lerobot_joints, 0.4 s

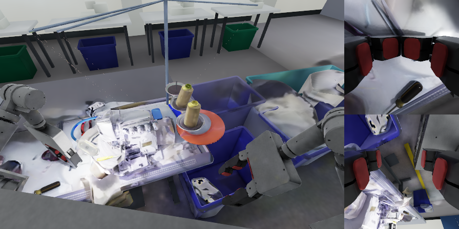R joints 136 -88 60 99 51 -119 -36, 432 -180 86, -2 37 -93, -100 -4 1, 106. L joints -112 -65 99 -96 -29 113 5, 483 573 -3, 0 0 -100, -33 -94 0, 1. Torso joints 578. Base. Head 8 45. Camera 134 7 774, 70 9 -71, 14 -99 1
{"right_j1.pos": 136.4, "right_j2.pos": -88.4, "right_j3.pos": 60.1, "right_j4.pos": 98.7, "right_j5.pos": 51.2, "right_j6.pos": -119.3, "right_j7.pos": -36.1, "right_grip.pos": 100, "left_j1.pos": -112.1, "left_j2.pos": -64.6, "left_j3.pos": 99.2, "left_j4.pos": -95.9, "left_j5.pos": -29.4, "left_j6.pos": 113.1, "left_j7.pos": 5.0, "left_grip.pos": 1, "t1.pos": 578.5, "forward.pos": 0.0, "left.pos": 0.0, "turn_left.pos": 0.0, "pan.pos": 8.1, "tilt.pos": 44.9}

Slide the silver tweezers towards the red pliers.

{"right_j1.pos": 136.4, "right_j2.pos": -88.4, "right_j3.pos": 60.1, "right_j4.pos": 98.7, "right_j5.pos": 51.2, "right_j6.pos": -119.3, "right_j7.pos": -36.1, "right_grip.pos": 100, "left_j1.pos": -112.6, "left_j2.pos": -64.8, "left_j3.pos": 99.0, "left_j4.pos": -94.7, "left_j5.pos": -29.0, "left_j6.pos": 112.7, "left_j7.pos": 4.2, "left_grip.pos": 0, "t1.pos": 578.5, "forward.pos": 0.0, "left.pos": 0.0, "turn_left.pos": 0.0, "pan.pos": 8.0, "tilt.pos": 44.9}
